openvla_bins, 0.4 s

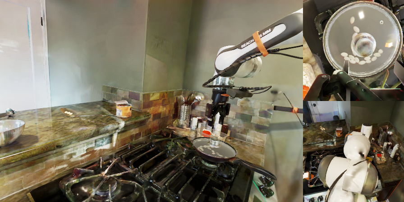R 301 109 712, -8 98 18, -86 2 -51, 75. Camera 425, 8 -98 -19

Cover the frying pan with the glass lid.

129 112 124 128 128 128 217
